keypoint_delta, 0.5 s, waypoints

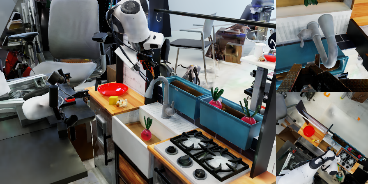R 56 389 1115, 25 86 44, -53 -27 81, 76. Camera 735, 0 39 92, 100 0 0

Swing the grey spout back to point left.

R501541513504497495513504492
